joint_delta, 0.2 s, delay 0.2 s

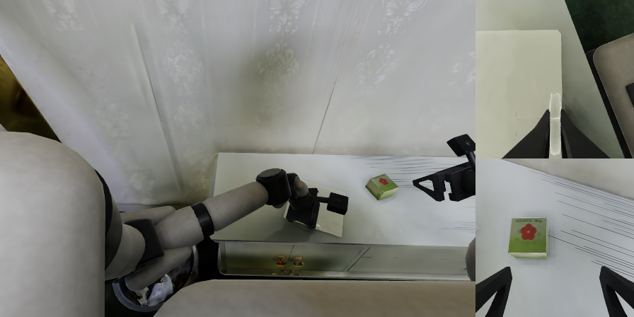R joints 25 45 43 -121 16 48 -55, 465 -449 559, 67 24 -70, 35 -94 1, 79. L joints -19 13 -58 -97 -33 32 -67, 391 -147 452, -17 -46 -87, -93 37 -1, 8. Torso joints 322. Base. Camera 67 58 1044, 70 0 -72, 1 -100 0

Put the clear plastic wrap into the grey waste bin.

R500500500500500500500502 L493520500467505518488492 B500500500
